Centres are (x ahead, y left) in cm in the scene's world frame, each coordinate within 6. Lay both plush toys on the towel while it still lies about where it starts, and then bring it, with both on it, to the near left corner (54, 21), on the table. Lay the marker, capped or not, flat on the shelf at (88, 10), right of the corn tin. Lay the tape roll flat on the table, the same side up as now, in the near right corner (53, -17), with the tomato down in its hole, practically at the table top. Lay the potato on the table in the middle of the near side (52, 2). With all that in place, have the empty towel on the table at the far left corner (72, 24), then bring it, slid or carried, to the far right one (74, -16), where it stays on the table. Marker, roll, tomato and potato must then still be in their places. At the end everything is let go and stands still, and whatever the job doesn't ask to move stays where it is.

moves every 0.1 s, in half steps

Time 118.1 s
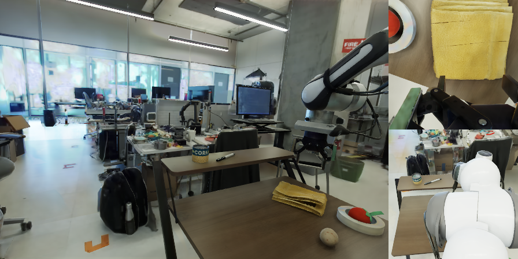C510 R614564427497600498422499562084e631449319

R501372376
R505374380503500494500
R508384391503502494500
R511396402504502493500
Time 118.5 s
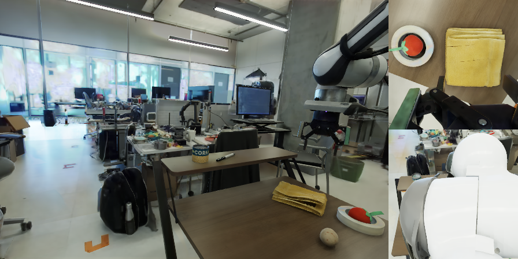C510 R611547413496600497421499561085e631431308

R516422423504504493500
R518446442504504493500
R519470463504504493500
R521486479504504490500
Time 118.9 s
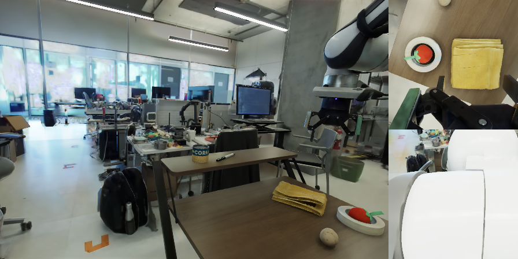C510 R610538405496600497421499561085e633422300

R521494490504504490500
R518498498506504491500
R517496503506504491500
R517494503506504491500
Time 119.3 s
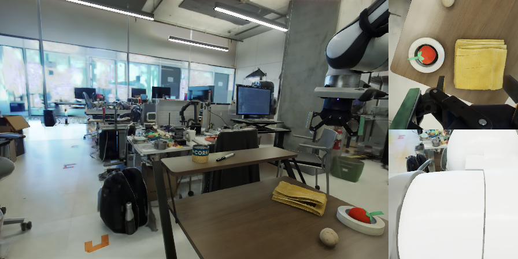C510 R612539404498600496421501562085e633421299

R513494504506502494500
R507494504506502497500
R503498503
hold
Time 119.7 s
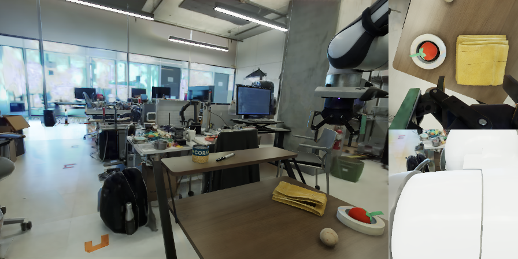C510 R613538404500600499422501562085e633420298

hold
hold
hold
hold
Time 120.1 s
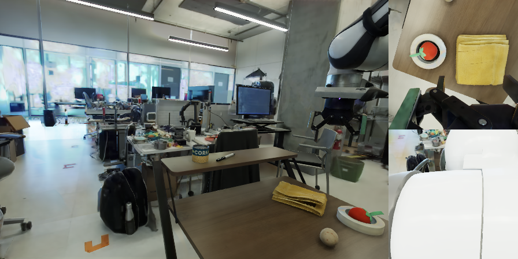C510 R613538404500600499422501562085e633420298

hold
hold
hold
hold
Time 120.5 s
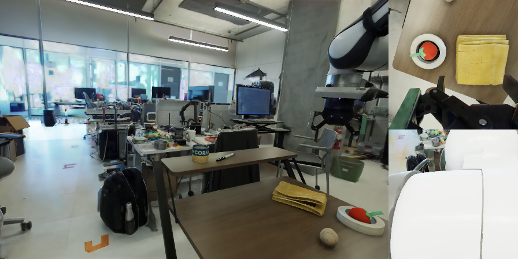C510 R613538404500600499422501562085e633420298

hold
hold
hold
hold
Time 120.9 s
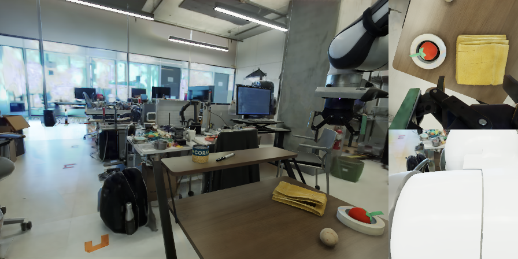C510 R613538404500600499422501562085e633420298

hold
hold
hold
hold
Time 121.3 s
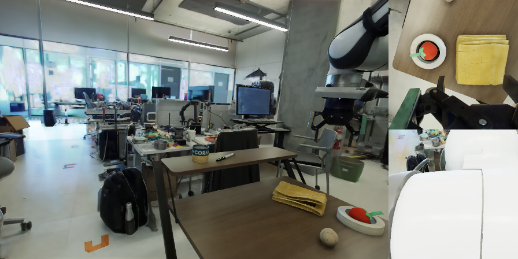C510 R613538404500600499422501562085e633420298

done
